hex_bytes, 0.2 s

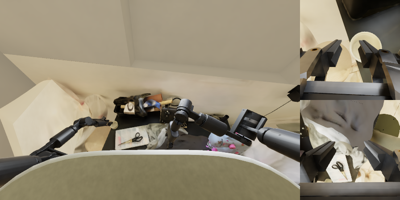R 125 740 272, -6 100 4, 2 4 -100, 55. L -406 913 517, 26 82 50, 89 0 -46, 34. Base. Camera 982, 0 75 67, 100 0 0

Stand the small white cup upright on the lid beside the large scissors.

80080080080080080049B80A801805803806804893800800800
